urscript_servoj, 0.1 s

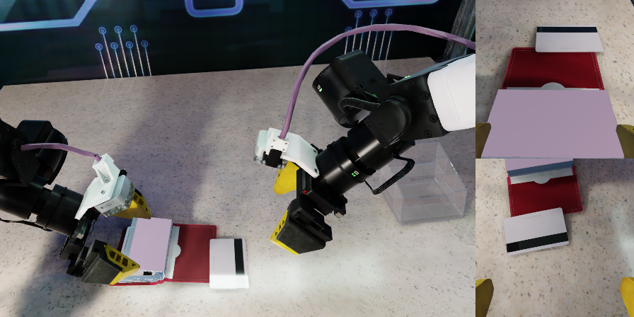R joints 30 83 44 -24 -32 -40, 229 -72 83, 7 65 -76, 98 -18 -7, 94. L joints -8 98 41 -26 53 80, 236 134 37, -6 -80 -60, -100 5 3, 91. Camera -125 -4 495, 75 -3 -66, -7 -100 -4
servoj([0.5153, 1.4469, 0.7683, -0.4185, -0.5504, -0.7067]) # right
rq_move(6) # right
servoj([-0.1477, 1.7101, 0.7140, -0.4600, 0.9306, 1.3920]) # left
rq_move(12) # left

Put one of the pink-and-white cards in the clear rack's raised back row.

servoj([0.5842, 1.5470, 0.6786, -0.1124, -0.6010, -0.7650]) # right
rq_move(1) # right
rq_move(21) # left
